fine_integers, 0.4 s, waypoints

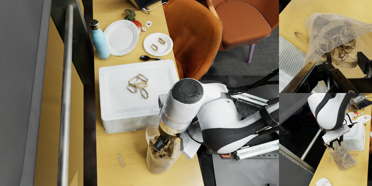R 573 153 228, 6 10 -99, 56 82 11, 50. Camera 656 355 1009, 2 -45 -89, -100 -4 0
57269,15287,22791,9184,29725,1687,5037

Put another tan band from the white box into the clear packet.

58403,15628,20040,9603,29541,1576,998
